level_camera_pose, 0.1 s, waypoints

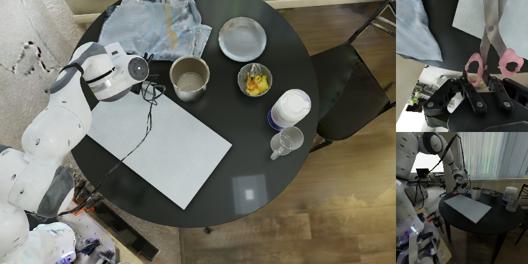R -356 1215 481, -52 80 30, -29 17 -94, 39. Camera 1327, 0 98 19, 100 0 0
R411804370448580530471517406039

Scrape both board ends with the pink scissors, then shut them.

R424799348453579540453516413000
